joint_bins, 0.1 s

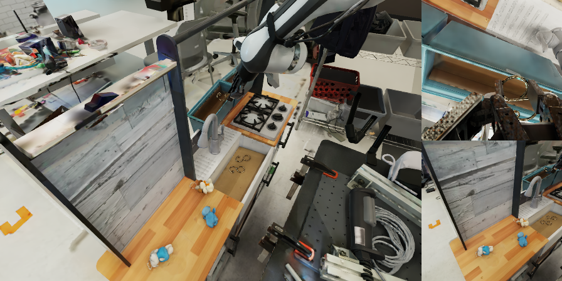R joints -29 43 13 -105 13 170 -65, 704 -209 333, 42 4 -91, -48 86 -18, 34. Camera 346 403 800, 42 -56 -71, -80 -60 0

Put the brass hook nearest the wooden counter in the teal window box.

132 134 125 139 127 123 131 1
